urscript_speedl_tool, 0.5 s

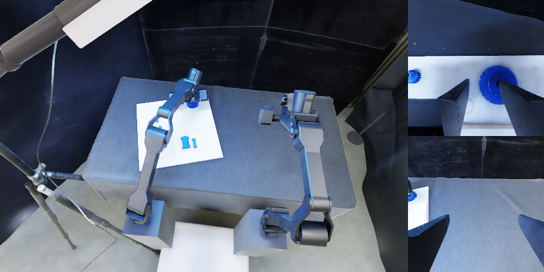R 296 667 502, 5 64 76, 100 2 -8, 86. L -69 898 755, -10 86 51, 98 1 18, 37. Camera 952, 1 86 51, 100 -2 0

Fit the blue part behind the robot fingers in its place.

speedl(in_tool([0.000, 0.000, 0.000, 0.00, 0.00, 0.00]), a=5) # right
rq_move(0) # right
speedl(in_tool([-0.010, 0.036, 0.011, 0.01, 0.13, -0.01]), a=5) # left
rq_move(144) # left
